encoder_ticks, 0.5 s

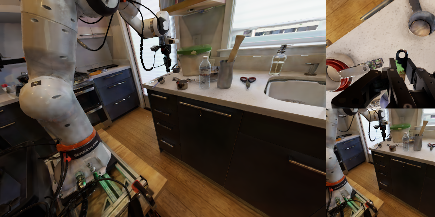R joints -11 26 22 -89 -10 114 48, 673 88 112, -1 0 -100, 57 82 -1, 17. Camera -16 -496 314, 61 61 -50, 65 -75 -13
1923,2341,2301,1031,1929,3344,2591,17

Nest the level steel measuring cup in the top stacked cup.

1846,2229,2299,869,1969,3405,2518,0
